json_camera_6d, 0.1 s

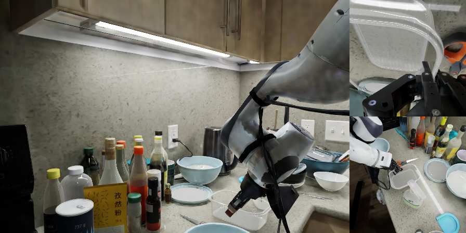R 176 299 739, -37 78 51, -66 17 -74, 7. Camera 409, 0 -100 -9
{"arm": {"position": [0.176, 0.299, 0.739], "rotation": [0.656, 0.608, -0.447, -0.655, 0.165, -0.737], "gripper": 0.007}}

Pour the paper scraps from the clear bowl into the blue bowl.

{"arm": {"position": [0.175, 0.302, 0.743], "rotation": [0.659, 0.609, -0.442, -0.652, 0.169, -0.739], "gripper": 0.000}}
